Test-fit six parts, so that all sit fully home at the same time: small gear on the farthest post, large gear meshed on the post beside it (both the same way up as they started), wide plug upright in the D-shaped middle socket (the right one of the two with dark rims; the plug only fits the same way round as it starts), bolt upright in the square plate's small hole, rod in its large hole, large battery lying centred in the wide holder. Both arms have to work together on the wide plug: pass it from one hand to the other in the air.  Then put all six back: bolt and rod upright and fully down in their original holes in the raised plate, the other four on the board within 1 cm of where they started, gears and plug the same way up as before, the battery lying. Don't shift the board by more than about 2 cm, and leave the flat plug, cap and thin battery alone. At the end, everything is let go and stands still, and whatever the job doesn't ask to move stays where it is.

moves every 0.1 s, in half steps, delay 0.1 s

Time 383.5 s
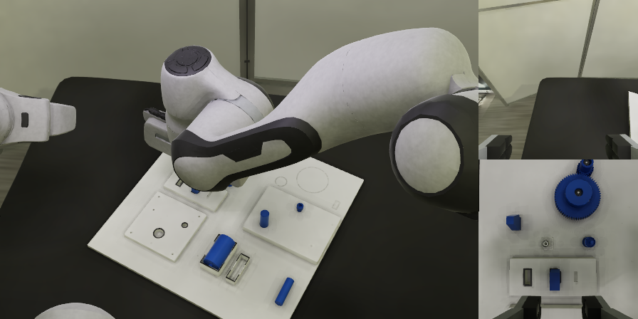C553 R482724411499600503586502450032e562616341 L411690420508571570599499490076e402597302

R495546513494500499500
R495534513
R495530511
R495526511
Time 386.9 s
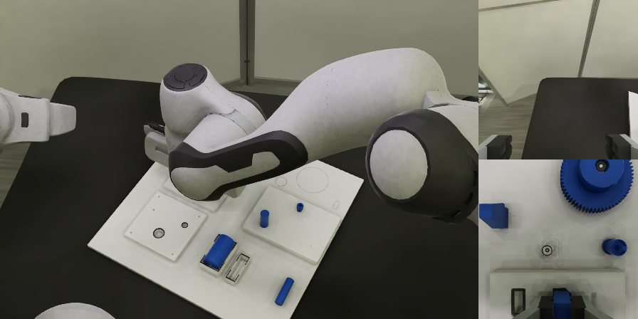C553 R481735413501600500587499450011e559625345 L411690420508571570599499490076e402597302

R506452495
R511450493
R543462485
R572476480494500503490
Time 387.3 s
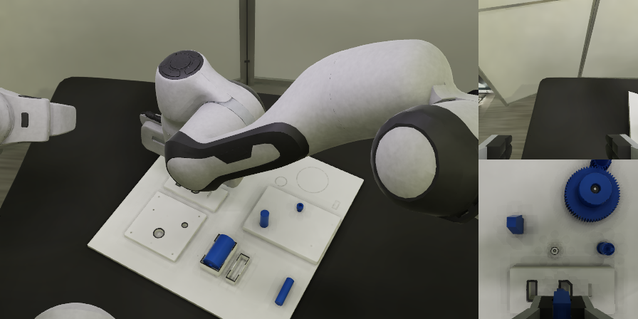C553 R481728414501600502587500450011e560622343 L411690420508571570599499490076e402597302

R582488477494498503490
R592496474494498505490
R594498472497498506490
R595500470499498508490
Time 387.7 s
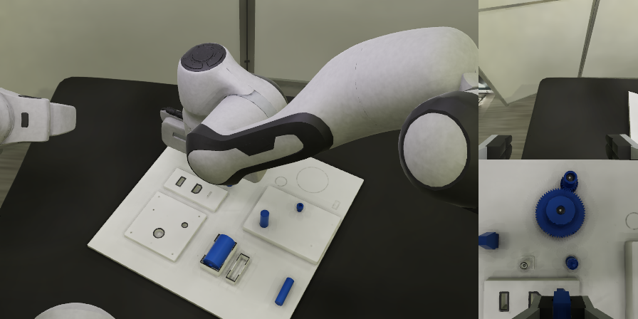C553 R492726414503600500587497451011e566616342 L411690420508571570599499490076e402597302

R571498472499500508490
R573498472499500508490
R575496472501500508490
R585498471501498508490
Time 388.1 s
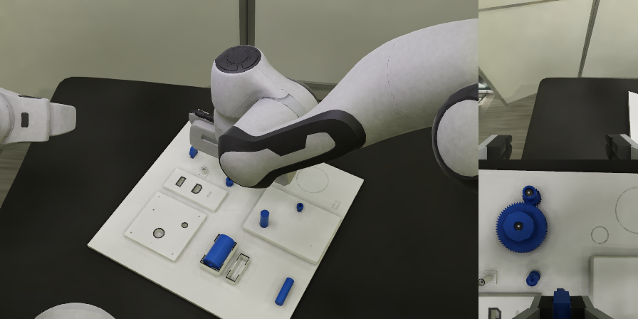C553 R505726412503600500587497452011e573611340 L411690420508571570599499490076e402597302

R568498475501498508490
R572498474501498506490
R576498474501498508490
R586498473501498508490
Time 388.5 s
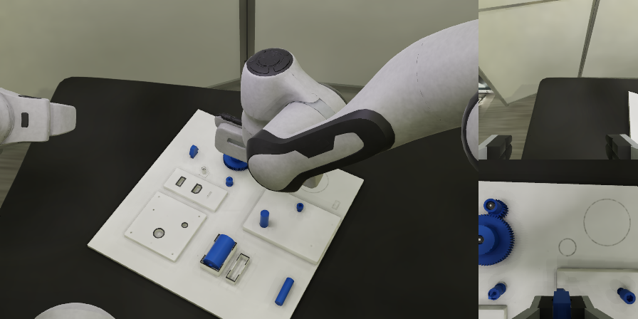C553 R516726410503600499588497453011e579607338 L411690420508571570599499490076e402597302

R566496477501500508490
R572496478501500508490
R574496476503498508490
R582498475503498508490
